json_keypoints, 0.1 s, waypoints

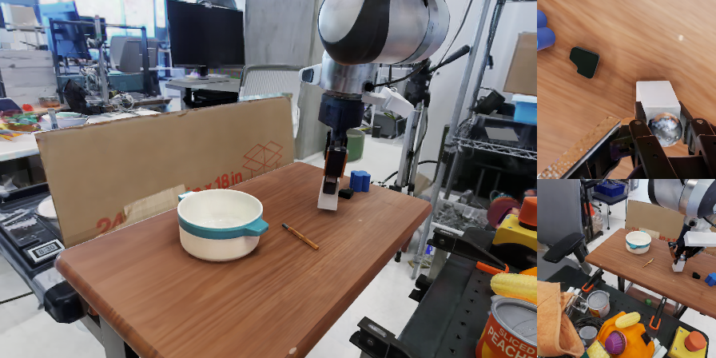R 556 -111 53, 2 0 -100, -53 85 -1, 30. Camera 262 413 294, 60 -71 -38, -74 -66 7
{"arm": {"points": [553.3, -110.8, 172.9, 569.1, -132.2, 53.2, 542.3, -89.4, 52.6]}}

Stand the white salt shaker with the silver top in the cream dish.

{"arm": {"points": [552.8, -98.1, 213.9, 558.8, -106.5, 93.9, 548.2, -89.6, 93.8]}}
